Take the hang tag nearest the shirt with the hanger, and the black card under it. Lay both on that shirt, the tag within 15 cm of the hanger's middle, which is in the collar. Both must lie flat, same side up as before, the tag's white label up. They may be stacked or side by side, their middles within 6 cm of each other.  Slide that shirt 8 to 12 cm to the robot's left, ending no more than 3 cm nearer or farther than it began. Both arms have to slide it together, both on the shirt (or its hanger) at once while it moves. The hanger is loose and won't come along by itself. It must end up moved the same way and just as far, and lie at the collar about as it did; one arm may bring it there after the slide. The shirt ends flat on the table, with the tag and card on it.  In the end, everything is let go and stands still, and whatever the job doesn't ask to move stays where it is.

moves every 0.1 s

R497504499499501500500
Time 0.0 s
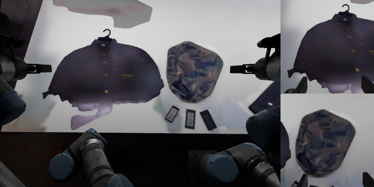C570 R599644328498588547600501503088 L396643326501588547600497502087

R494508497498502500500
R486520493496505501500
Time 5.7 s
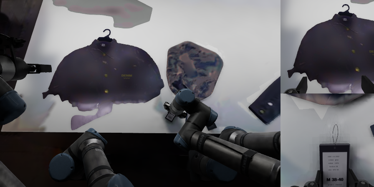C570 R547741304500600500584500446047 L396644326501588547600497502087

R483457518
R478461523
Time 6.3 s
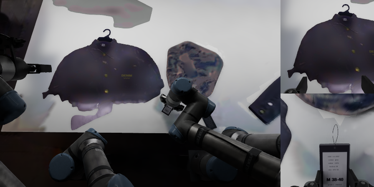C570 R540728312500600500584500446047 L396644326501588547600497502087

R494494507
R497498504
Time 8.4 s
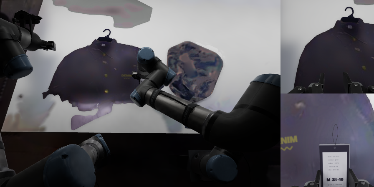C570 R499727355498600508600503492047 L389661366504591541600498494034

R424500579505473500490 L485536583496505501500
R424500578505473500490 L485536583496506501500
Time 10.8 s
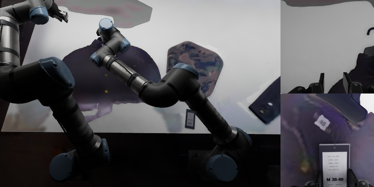C570 R444741415490598516585500553047 L377692438507595530598500478034

hold
hold
R500500500500500500523
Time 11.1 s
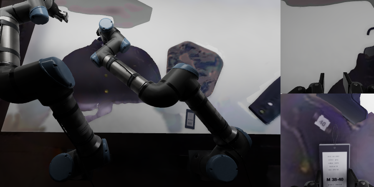C570 R444741416490598516585500553047 L377692438507595530598500478034

R500500500500500500523
R500500500500500500523
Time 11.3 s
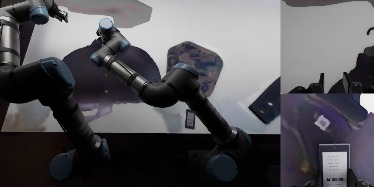C570 R444741416490598516585500553051 L377692438507595530598500478034

R500499500500500500523
R500494500500501500515
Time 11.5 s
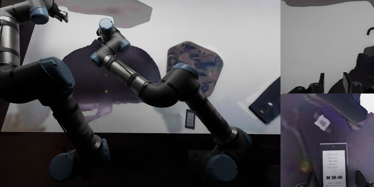C570 R444741416490598516585500553070 L377692438507595530598500478034

R500490500499502500500
R503477496498505499500 L504503501
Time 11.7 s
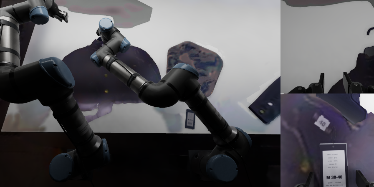C570 R444740415490598516585500553070 L377692438507595530598500478034

R506466493497508499500 L508506503
R517466482497510499500 L520513508500499500500
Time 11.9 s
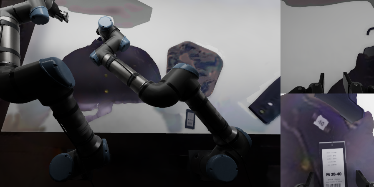C570 R444737415491598515587500550070 L378693439507595530598500478034

R526466472496512499500 L530520513500498500500
R542477455496514499500 L546532521500496500500
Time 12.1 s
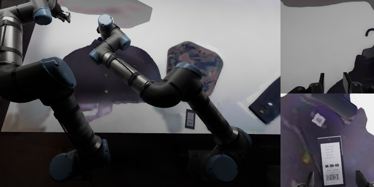C570 R447733412492599514589501546070 L381695440506595530598500479034

R555488441495516498500 L558540527500495500500
R565494430494518498500 L570548532500494500500
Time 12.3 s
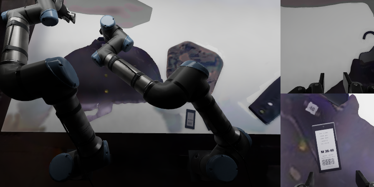C570 R453731405494599512592501540070 L388699443506595530598500481034

R572499422494519498500 L577553535500493500500
R576501418494520498500 L582556537500493500500
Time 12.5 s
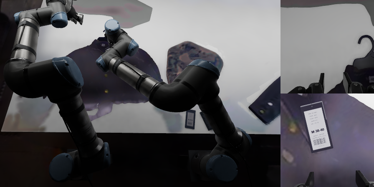C570 R461731396495599510595501532070 L397706447505595530599500483034

R579503416494520498500 L584556538500493500500
R580503415494520498500 L586557538500493500500
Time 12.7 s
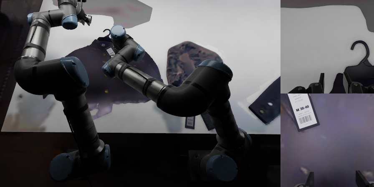C570 R470732386497600508597501524070 L407712451504595530599500486034

R580504415494520498500 L586557539500492500500
R575504420494519499500 L582556536500493500500
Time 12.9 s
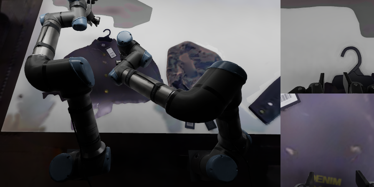C570 R479732376498600505599501516070 L418719455503595530599500489034

R570504425494517499500 L577555534500493500500
R558510437495514499500 L561554527500495500500
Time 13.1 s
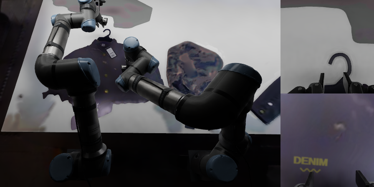C570 R487733366499600503600501509070 L427726459502595530600500492034

R548515449496512499500 L546554521500496500500
R533523465497508499500 L529548513
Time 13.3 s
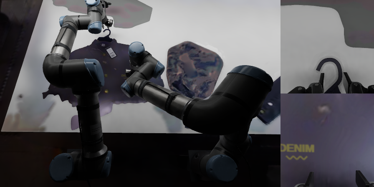C570 R493735359500600501600500503070 L433732462502595530600500494034

R521529478499505499500 L517543508
R511527488499503500500 L509534504
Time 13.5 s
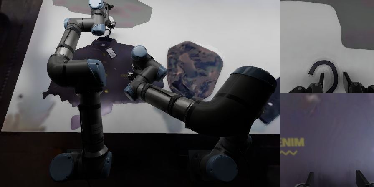C570 R496738356500600500600500501070 L436738463501595530600500495034

R505524494 L504526502
R503518497 L502517501
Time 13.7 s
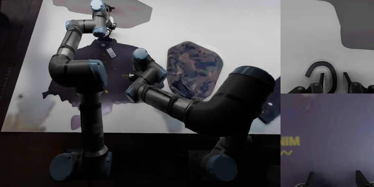C570 R497741355500600500600500500070 L436741463501595530600500495034

R502511498 L501511500
R501506499 L501507500
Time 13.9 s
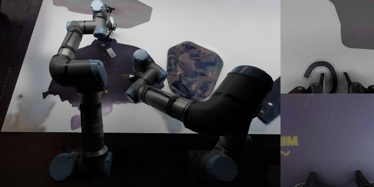C570 R497743355500600500600500500070 L436742463501595530600500495034

R501503499 L501504500
R501502500 L500502500
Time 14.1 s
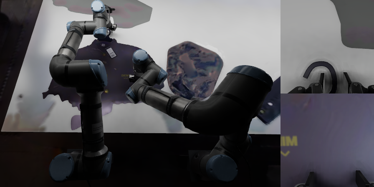C570 R497743355500600500600500500070 L437743463501595530600500495034

hold
hold
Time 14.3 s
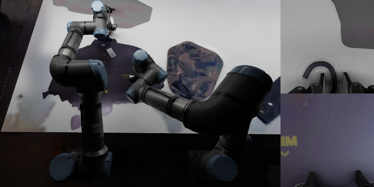C570 R497743355500600500600500500070 L437743463501595530600500495034

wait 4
L501501499
L502503499
L502503499
L501502499
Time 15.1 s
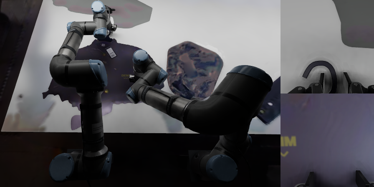C570 R497743355500600500600500500070 L437744463501595530600500495034

hold
hold
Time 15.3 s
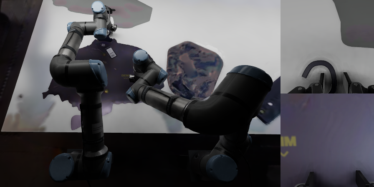C570 R497743355500600500600500500070 L437744463501595530600500495034

hold
hold
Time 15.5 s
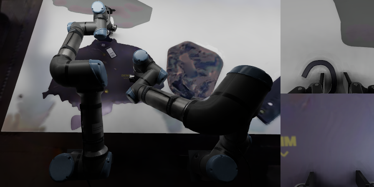C570 R497743355500600500600500500070 L437744463501595530600500495034

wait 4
R500501500
hold
hold
R500502500
R500502500
R500502500
R500502499
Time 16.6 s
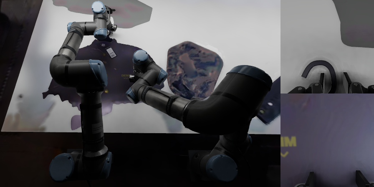C570 R497744355500600500600500500070 L437744463501595530600500495034

R500502499
hold
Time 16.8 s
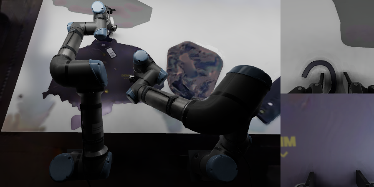C570 R497744355500600500600500500070 L437744463501595530600500495034

R500502500
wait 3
R500501500
hold
R500501500
hold
R500501500
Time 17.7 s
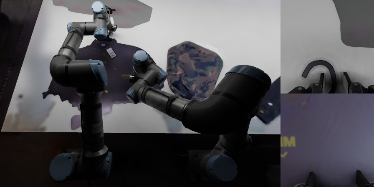C570 R497745355500600500600500500070 L437744463501595530600500495034

R500501500
R500501500
R500501500
L500500500500500500471
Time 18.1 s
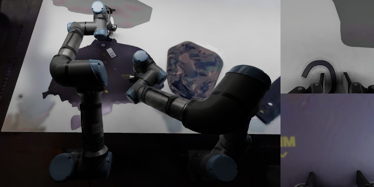C570 R497745355500600500600500500070 L437744463501595530600500495034

L500500500500500500471
L500500500500500500471
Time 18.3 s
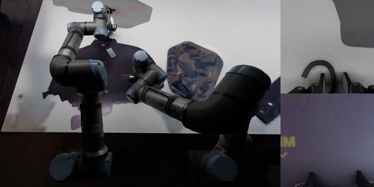C570 R497745355500600500600500500070 L437744463501595530600500495027

hold
L500500500500500500485
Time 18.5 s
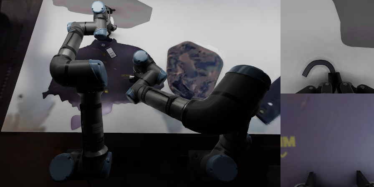C570 R497745355500600500600500500070 L437744463501595530600500495009

hold
hold
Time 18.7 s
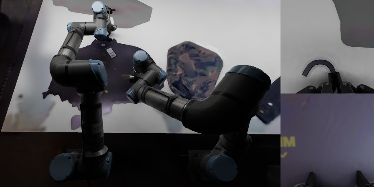C570 R497745355500600500600500500070 L437744463501595530600500495009

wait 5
R499501500 L499500500
R497501499 L497499500
R493501499 L493498500
R489501499 L489498500
R484500499 L484498500
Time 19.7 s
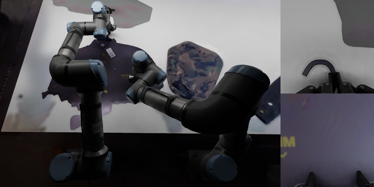C570 R496745355500600500600500500070 L436744463501595530600500495009

R481501499 L480498500
R483501499 L483499500
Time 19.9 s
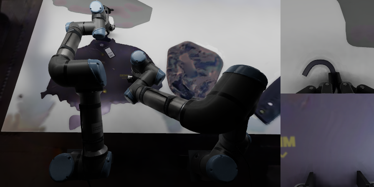C570 R494745355500600500600500500070 L434744463501595530600500495009

R481501499 L481499500
R480501499 L480499500
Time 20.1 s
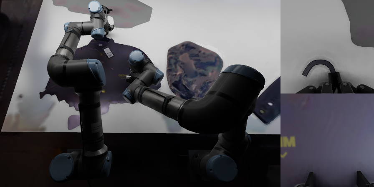C570 R491745355499600500600501500070 L432744463501595530600500495009

R483501499 L483499499
R481501499 L481499499
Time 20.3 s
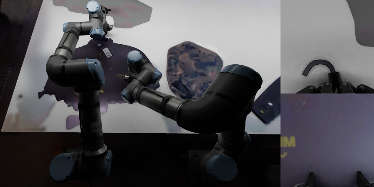C570 R489745355499600500600501500070 L429744463501595530600500495009

R480501498 L480499499
R483501499 L483499500
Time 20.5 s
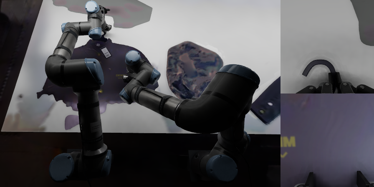C570 R487745355499600500600501500070 L427744463501595530600500495009

R483501498 L482499500
R483501498 L482499500
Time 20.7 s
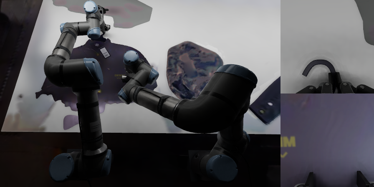C570 R485745355499600500600501500070 L425744463501595530600500495009

R483501499 L483499500
R483501499 L483499500
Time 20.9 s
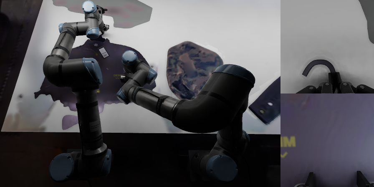C570 R483745355499600500600501500070 L423744463501595530600500495009

R484501499 L484499500
R485501499 L484499500
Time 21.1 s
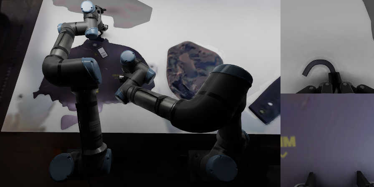C570 R481745355499600500600501500070 L421744463501595530600500495009

R486501499 L485499500
R490501499 L489499500
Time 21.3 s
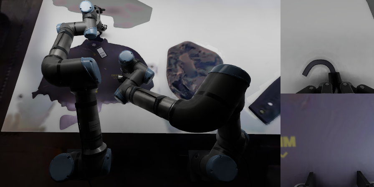C570 R479745355499600500600501500070 L420744463501595530600500495009

R491501499 L490499500
R492501499 L491499500
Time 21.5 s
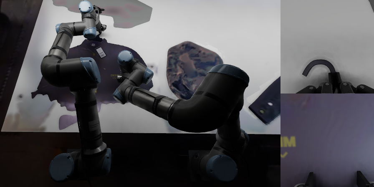C570 R478745355499600500600501500070 L418744463501595530600500495009

R491501499 L491499500
R491501499 L491499500
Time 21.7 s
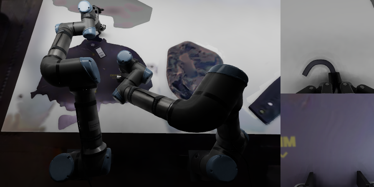C570 R477745355499600500600501500070 L418744463501595530600500495009

R492501499 L491499500
R493501499 L492499500
